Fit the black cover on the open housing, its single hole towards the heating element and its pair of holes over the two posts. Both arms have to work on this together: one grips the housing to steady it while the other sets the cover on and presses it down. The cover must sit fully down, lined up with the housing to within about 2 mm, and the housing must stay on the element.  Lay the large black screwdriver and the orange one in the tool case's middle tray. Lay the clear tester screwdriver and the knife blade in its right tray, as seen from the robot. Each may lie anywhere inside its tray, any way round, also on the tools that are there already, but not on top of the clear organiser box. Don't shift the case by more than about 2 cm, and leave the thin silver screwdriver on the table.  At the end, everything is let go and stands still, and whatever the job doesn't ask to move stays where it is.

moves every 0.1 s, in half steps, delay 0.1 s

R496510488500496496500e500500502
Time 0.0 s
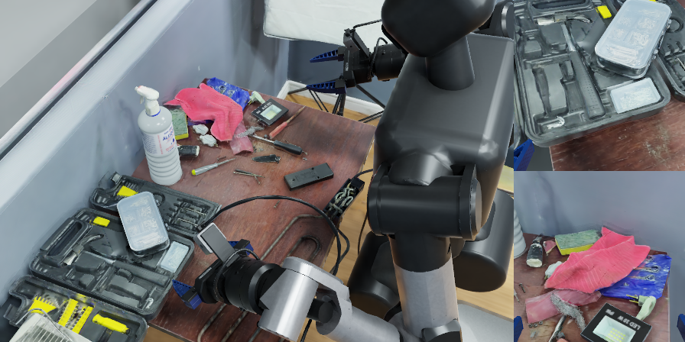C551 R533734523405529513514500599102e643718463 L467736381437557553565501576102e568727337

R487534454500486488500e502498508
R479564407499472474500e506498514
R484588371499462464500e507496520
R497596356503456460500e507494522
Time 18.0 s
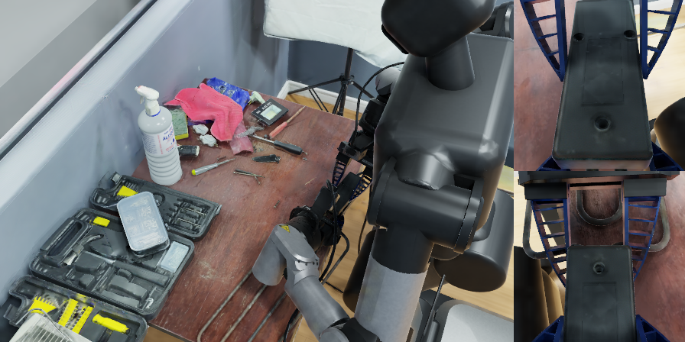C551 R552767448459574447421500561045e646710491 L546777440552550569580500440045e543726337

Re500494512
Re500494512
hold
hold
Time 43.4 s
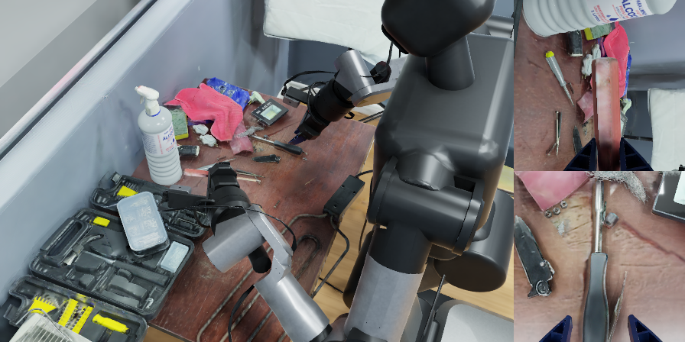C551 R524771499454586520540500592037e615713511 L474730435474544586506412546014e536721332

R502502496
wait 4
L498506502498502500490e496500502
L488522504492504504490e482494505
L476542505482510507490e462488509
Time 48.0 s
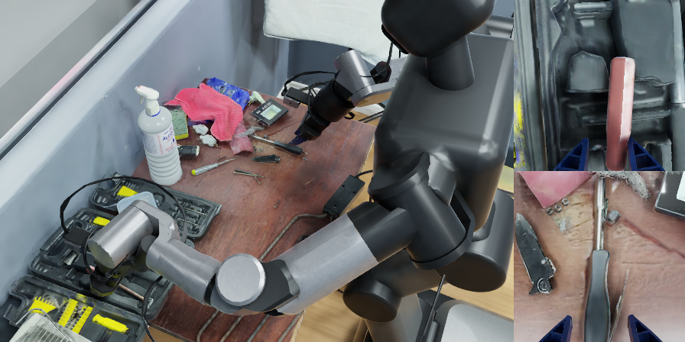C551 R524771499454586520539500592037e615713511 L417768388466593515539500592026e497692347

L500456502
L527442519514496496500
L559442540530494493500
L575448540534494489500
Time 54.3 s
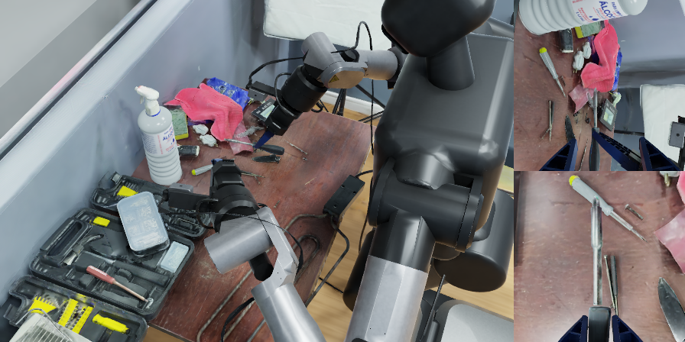C551 R499756479446584493533529590016e593714510 L477718427474543586506412546042e530701313

R458464447486494504490
R456460451488494506490
R458460449486494506490e454480503
R458462451486494504490e454478505
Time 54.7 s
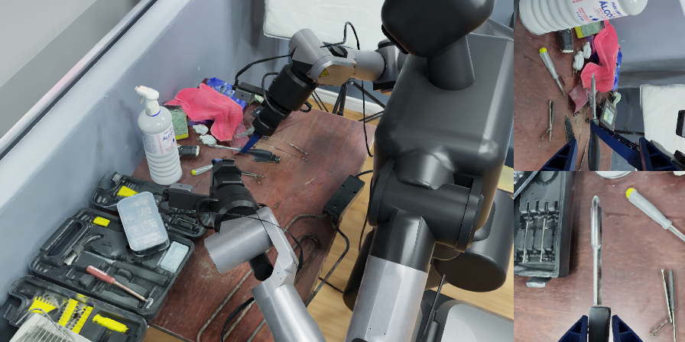C551 R490748467444581481527540588016e583714507 L477718427474543586506412546042e530701313

R457464453488494504490
R458462449486494506490
R458462447486494506490
R458462451488494504490
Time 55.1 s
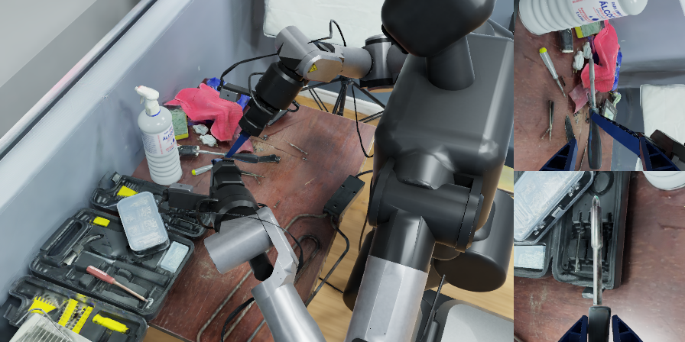C551 R482741457443577471522549585016e574711505 L477718427474543586506412546042e530701313

R458460449486492504490e456480491
R450450440484492505490e452476486
R444444432482492507490
R442436424480490507490
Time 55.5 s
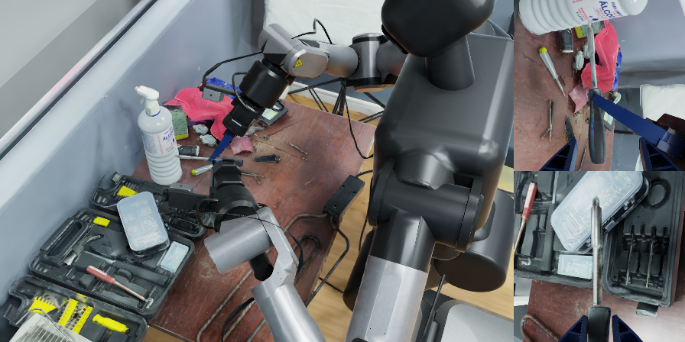C551 R472732445443571460516558580016e565707502 L477718427474543586506412546042e530701313

R442432430480490507490
R463456459488496504490
R486484488
Re500494508
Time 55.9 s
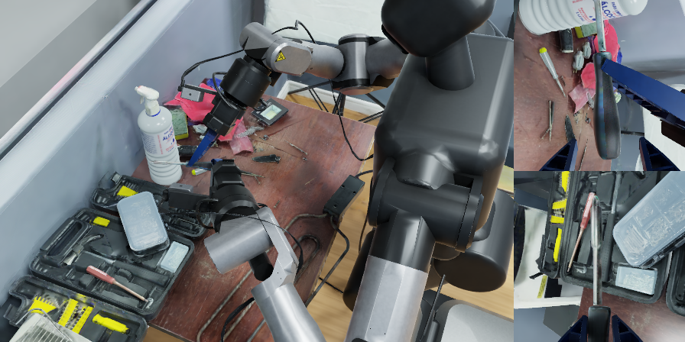C551 R464722434442564450510566574016e557704496 L477718427474543586506412546042e530701313

hold
hold
hold
hold
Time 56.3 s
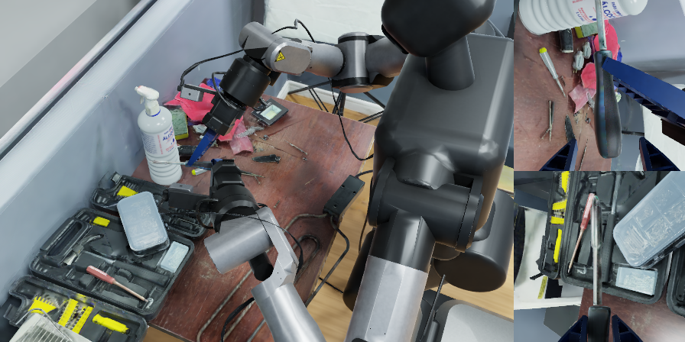C551 R464722434442565450510567574016e556703497 L477718427474543586506412546042e530701314

L498504506
L496508512500498498500
L496510514
L498508512500500498500e505540528
L498508512500500496500e509546534
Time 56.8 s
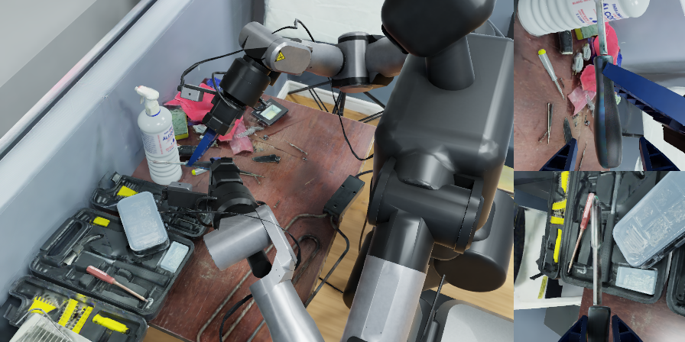C551 R464722434442565450511567574016e556703497 L476720429474544586505412547042e529703315

L494502512
L494502510
L498506510500498500494e507528524
L498506510500498500494e511536530
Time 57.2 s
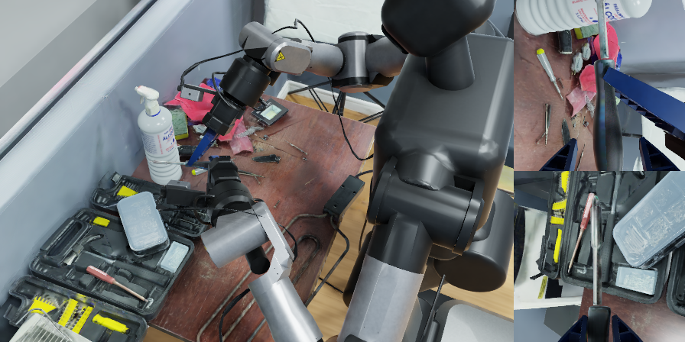C551 R464722434442565450511567574016e556703497 L475720431475544586504411546042e530708320

L496500510
L496500508
L498506508e507526526
L500506504e511532530
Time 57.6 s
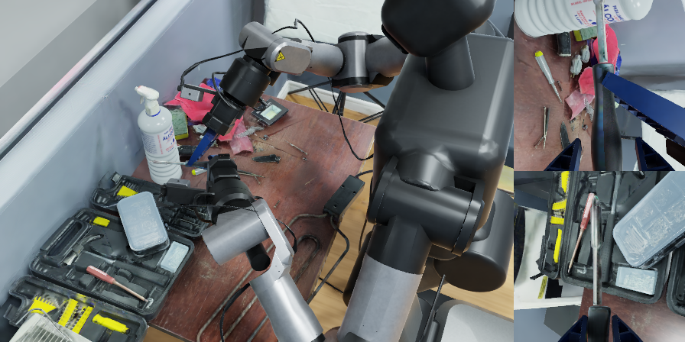C551 R464722434442565450511567574016e556703497 L475721433474544586504411546036e531713325

L496500506
L494502506
L498504508
L498506508e509526534
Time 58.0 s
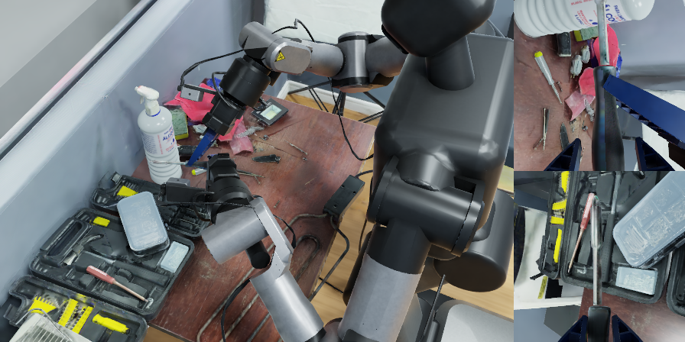C551 R464722434442565450511567574016e556703497 L474722434474544586504411546036e532717329

L498506510e511532542
L496500506
L496498502502500500464
L498500500500500500464e502506508
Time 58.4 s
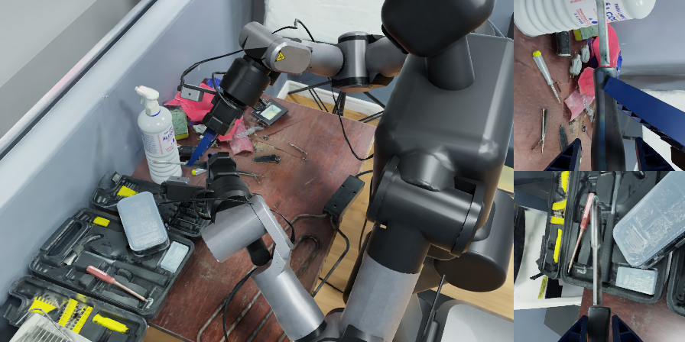C551 R464722434442565450511567574016e556703497 L474723435474544586504411546029e533721334

L500500500500500500478
L500500500500500500481
L500500500500500500481
L500500500500500500481
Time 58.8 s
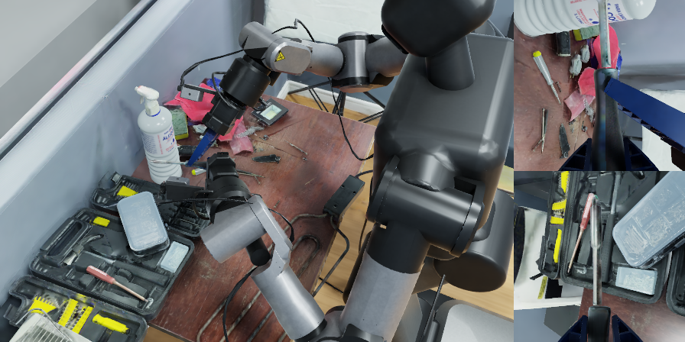C551 R464722434442565450511567574016e556703497 L474723435474543586503411546020e533722335

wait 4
R500500500500498500514
R500500500500498500514
R500500500500500500512
hold
hold
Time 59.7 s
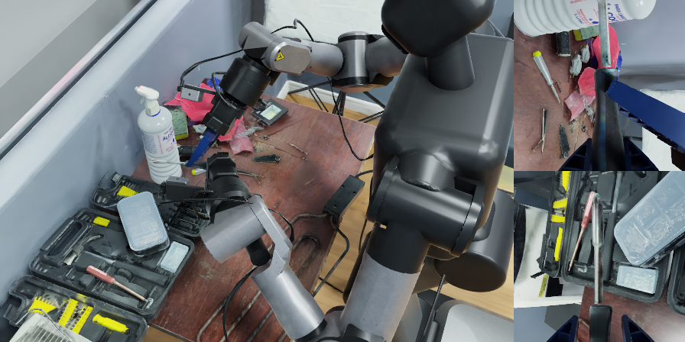C551 R464722434443565449510567574029e556703497 L474723435474543586503411546020e533722335

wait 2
R508490510
R517480519
R531466527500500500516
R541458531498500500516
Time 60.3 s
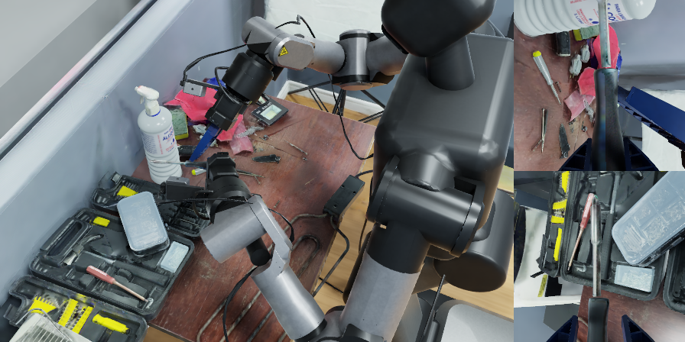C551 R465720436442565450510566574029e557702499 L474723435474543586503411546020e533722335

R525470521498500502510
R508490506e505490518
R502500496e500490510
R502502498
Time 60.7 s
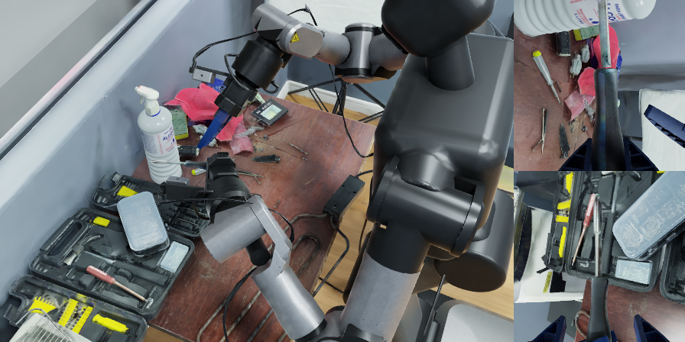C551 R470715440442564450510567574045e560701503 L474723435474543586503411546020e533722335

R504502496
R504502496
R502502498
hold
hold
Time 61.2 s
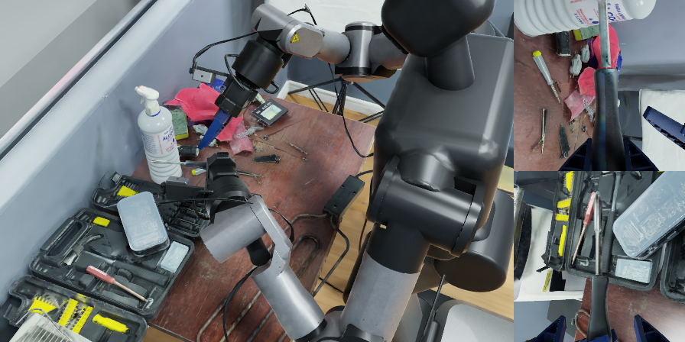C551 R470715440442564449510567573045e560701504 L474723435474543586503411546020e533722335

hold
R500506506502500500500e504502502
R501528526506504502500e518514507
R506560554514506504500e544532511
R515590581522508507500e566546514
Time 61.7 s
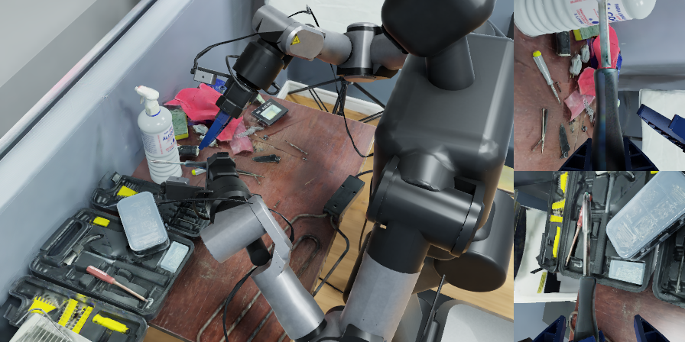C551 R470719443441565452510565575045e563703505 L474723435474543586503411546020e533722335

R529610597526510509500e588552515
R549624608532508507500e608554513
R570632610536506505500e620550508
R589628607540504503500e628540504
